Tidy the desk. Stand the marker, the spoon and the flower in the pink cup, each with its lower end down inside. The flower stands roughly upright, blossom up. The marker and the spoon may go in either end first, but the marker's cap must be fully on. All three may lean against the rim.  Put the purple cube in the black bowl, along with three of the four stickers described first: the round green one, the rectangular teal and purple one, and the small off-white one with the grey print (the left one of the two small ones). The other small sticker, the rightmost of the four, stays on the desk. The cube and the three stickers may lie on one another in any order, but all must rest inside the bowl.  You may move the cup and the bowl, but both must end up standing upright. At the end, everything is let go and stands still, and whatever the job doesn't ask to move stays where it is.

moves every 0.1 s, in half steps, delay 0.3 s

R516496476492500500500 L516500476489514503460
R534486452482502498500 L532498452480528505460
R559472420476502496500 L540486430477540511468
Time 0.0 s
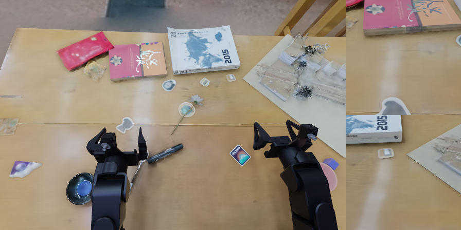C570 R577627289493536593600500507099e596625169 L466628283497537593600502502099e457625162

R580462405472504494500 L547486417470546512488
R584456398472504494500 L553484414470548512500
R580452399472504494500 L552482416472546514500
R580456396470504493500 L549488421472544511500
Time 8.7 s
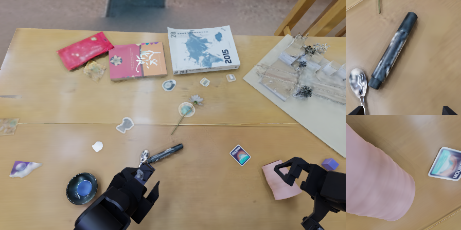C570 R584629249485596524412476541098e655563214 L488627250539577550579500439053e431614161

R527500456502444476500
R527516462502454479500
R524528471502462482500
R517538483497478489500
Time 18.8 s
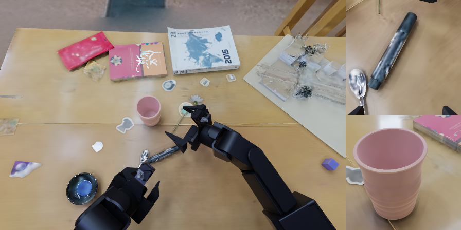C570 R507632291423536552557502582098e595619208 L488627250539577550579500439053e429613164

R618436452501516499500 L552528567471526534500e518484676
R616440447499514499500 L566530570469528534500e498436706
R615440452500514500500 L559532566467532538500
R601446457501512499500 L538540567470532544500
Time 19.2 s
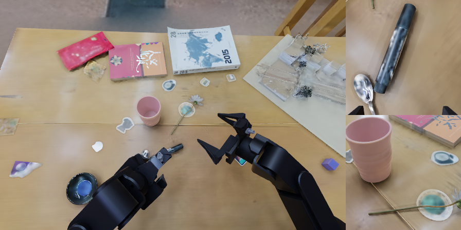C570 R530622282430539559565501576098e610619193 L492628257529589535569506428053e428610185

R585458461500510497500 L525548571471526548500e543360690
R560468469500508500500 L519568551478516535500e557412624
R544476476499506501500 L518578538490510524500
R520488483 L510580504490502510500
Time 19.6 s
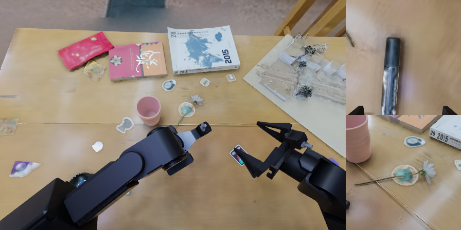C570 R552613274436542565571500570098e623614181 L505632268513599509549501413053e430593224

R509494492 L503566497494498506500e522494517
R500498494 L501536493e510490513
R500498494 L497514497
R500498494 L503500509
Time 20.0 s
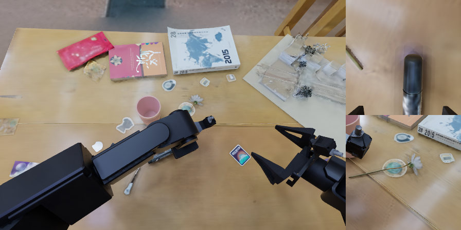C570 R559609271439542567573499568098e629611177 L507643275501600501543501410053e437583238

R500500494 L501500507
L501502507
L501502507
L501502504
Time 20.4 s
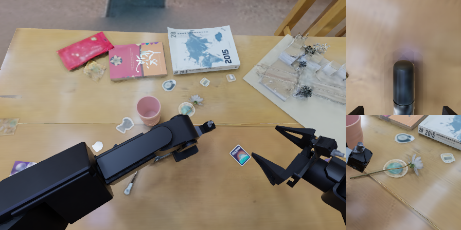C570 R559609271438542566573500568098e629611176 L508646273500600500542500409053e438581239

L504500501
L504500501
L506500500
L504498501
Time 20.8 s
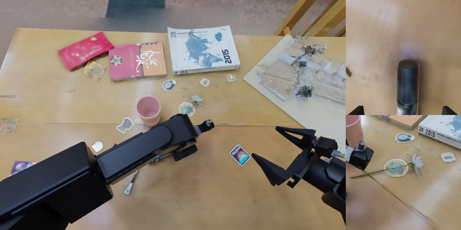C570 R559609271438542566573501568098e629611176 L507647274499600500543501410053e438581239

L506498500
L503500500
hold
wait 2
L503518500
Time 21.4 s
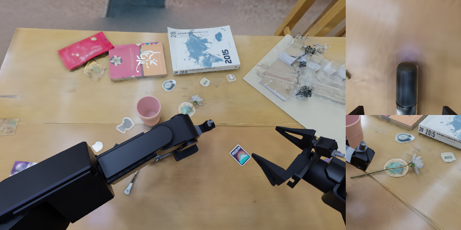C570 R559609271438542566574501568098e629611176 L507647274499600500543501410053e439582240

L507536499
L506546494
L502550484e514496511
L499548482494502503500e513490513
L492536489497504506500
L496516501499502501492
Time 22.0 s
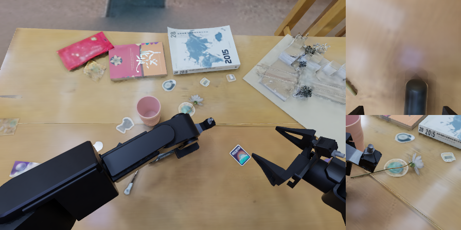C570 R559609271438542566574501568098e629611176 L509651276501600502544501410053e440583240

L496510499499502501492
L499506496499502501485
L499504493499502501485e504486510
L499504493500502503485e504486510
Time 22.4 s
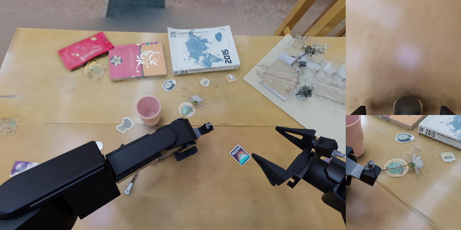C570 R559609271438542566574501568098e629611176 L509657275500600500544500410046e442582241

L496502496500502503485
L499502496499500501485
L499504496499500501487
L500502497500500500488
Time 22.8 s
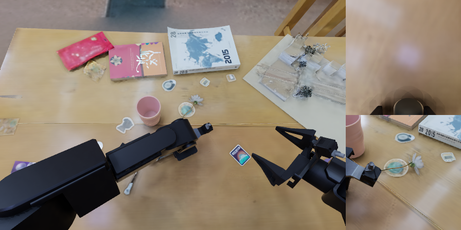C570 R559609271438542566574501568098e629611176 L509657275500600500543500410025e442581242

L500502497500500500492
L500502497500500500492
L499502499500500500492
L499502499
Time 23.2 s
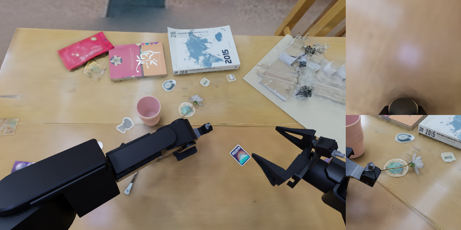C570 R559609271438542566574501568098e629611176 L508657275499600500543501410018e442581242

L499502499
hold
L499470499
L499440499
L501402518509498492490
L491384542517490486490e453438509
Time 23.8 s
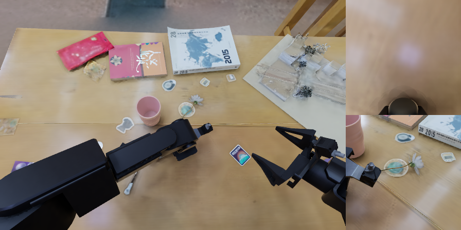C570 R559609271438542566574501568098e629611176 L508657274499600500544500410018e442580243

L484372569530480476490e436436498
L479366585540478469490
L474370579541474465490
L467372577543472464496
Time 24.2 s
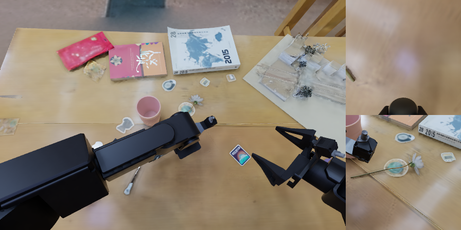C570 R559609271438542566574501568098e629611176 L509641277505600505548502412017e437574243

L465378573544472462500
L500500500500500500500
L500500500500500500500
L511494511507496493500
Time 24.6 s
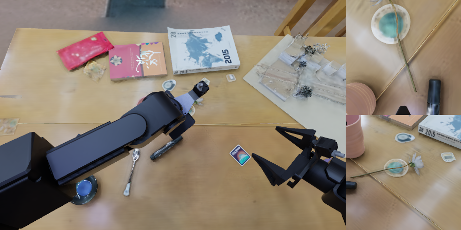C570 R559609271438542566574501568098e629611176 L506618293525590535565511425000e426568239

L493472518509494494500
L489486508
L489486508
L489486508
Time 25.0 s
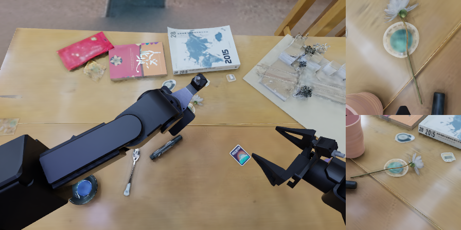C570 R559609271438542566574501568098e629611176 L507617294528588538566511426000e425568238

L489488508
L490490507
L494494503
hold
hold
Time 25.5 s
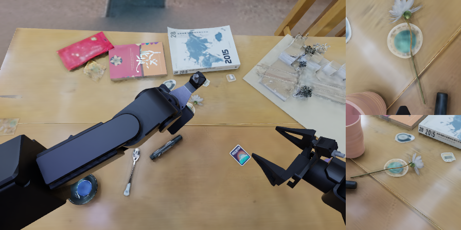C570 R559609271438542566574501568098e629611176 L506616294527588539567512427000e424568238

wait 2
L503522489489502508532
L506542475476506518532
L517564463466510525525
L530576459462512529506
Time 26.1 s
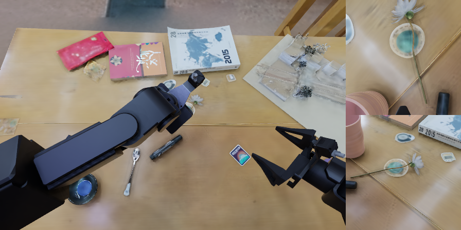C570 R559609271438542566574501568098e629611176 L505616294526588538567512427004e425568238

L531584461462510529500
L523588466464508527500
L514584480476506518500e558498533
L510582490487502510500e546498524
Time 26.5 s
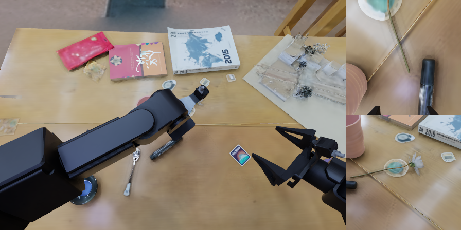C570 R559609271438542566574501568098e629611176 L505627286511598515561506421031e431568242

L500562497496502510500
L506544500
L511526494
L510520490
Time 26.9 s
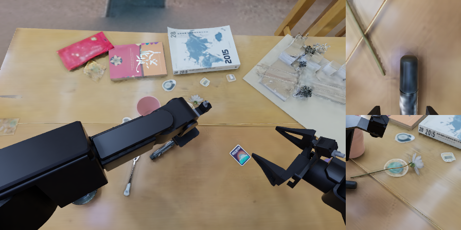C570 R559609271438542566574501568098e629611176 L507642283501600501559501419031e440569247

L510516487
L510516487
L510516487
L510516487
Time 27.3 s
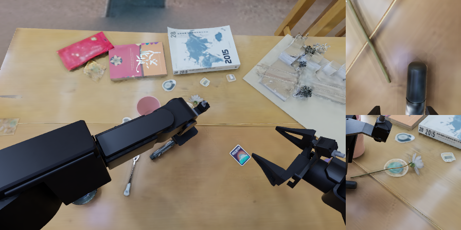C570 R559609271438542566574501568098e629611176 L506644284500600502560501420031e441570247

L510512490
L507506496
hold
hold
hold
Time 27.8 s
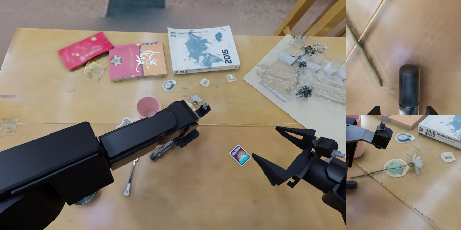C570 R559609271438542566574501568098e629611176 L508646283500600500559500419031e442571248

hold
L503518497
L504536496
L503544492
L500540494
L499530501
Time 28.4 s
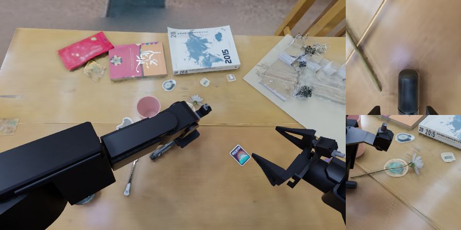C570 R559609271438542566574501568098e629611176 L508648283500600501558501419031e443571248

L497528503e513500504
L496516501500498500469e508494506
L496504501499500501469
L496496507501500501482
